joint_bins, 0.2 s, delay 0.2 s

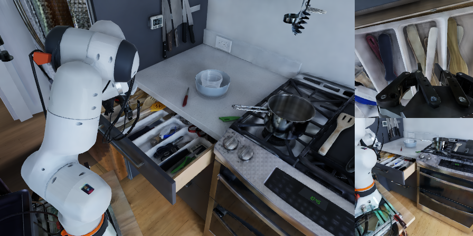R joints 29 27 30 -121 -37 145 83, 312 497 -85, 13 0 -99, -4 100 0, 33. Camera 77 -434 720, 37 65 -66, 87 -49 -1

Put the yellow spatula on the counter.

128 128 128 128 128 128 128 94
